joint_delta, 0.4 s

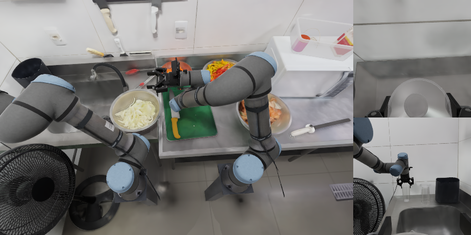R joints -53 -122 -111 53 143 0, 452 159 316, 0 100 0, 100 0 0, 88. L joints -21 -126 -82 -36 99 -19, 372 1000 140, 1 47 -88, 100 0 1, 73. Camera -169 39 978, 51 -2 -86, -6 -100 -1

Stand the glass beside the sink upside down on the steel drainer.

L499520512468500499459
